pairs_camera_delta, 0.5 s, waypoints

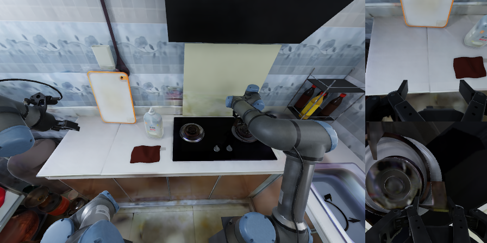R 455 -2 1123, -2 71 71, -82 -42 39, 50. L -527 36 644, 1 29 96, 100 0 -1, 88. Camera 1054, 2 -70 -71

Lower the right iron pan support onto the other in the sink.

R: position x=+1 y=-40 z=-38 rotation rx=+0.2 ry=+0.0 rz=+0.0 grip=-40
